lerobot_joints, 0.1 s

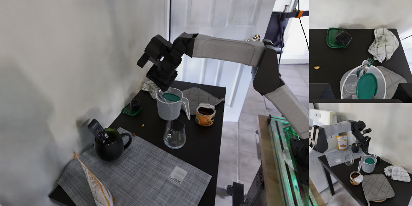R joints 1 137 140 -61 27 -2, 540 -66 184, 49 -44 -75, -20 -89 40, 34. Camera 317 551 558, 34 -75 -57, -92 -39 -3
{"j1.pos": 1.3, "j2.pos": 137.0, "j3.pos": 140.2, "j4.pos": -60.5, "j5.pos": 27.1, "j6.pos": -2.2, "grip.pos": 46}

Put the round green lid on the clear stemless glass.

{"j1.pos": 1.1, "j2.pos": 138.4, "j3.pos": 139.6, "j4.pos": -61.7, "j5.pos": 27.8, "j6.pos": -2.8, "grip.pos": 46}
